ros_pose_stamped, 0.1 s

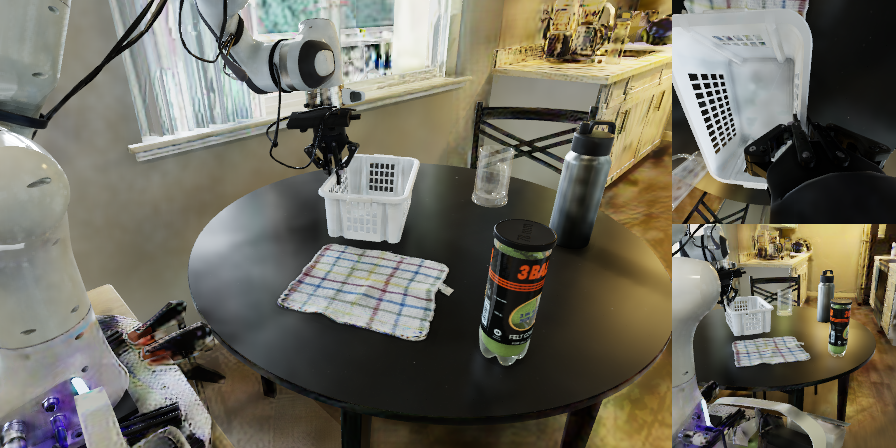R 627 134 132, 4 -9 -99, -53 84 -10, 13. Camera 2 -569 490, 59 67 -45, 74 -67 -2
pose: {position: {x: 0.6269, y: 0.1341, z: 0.1317}, orientation: {x: -0.276, y: 0.960, z: -0.049, w: 0.008}}
gripper: {position: 0.0135}

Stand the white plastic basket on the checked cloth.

pose: {position: {x: 0.5894, y: 0.1070, z: 0.1531}, orientation: {x: -0.288, y: 0.957, z: -0.045, w: 0.010}}
gripper: {position: 0.0001}
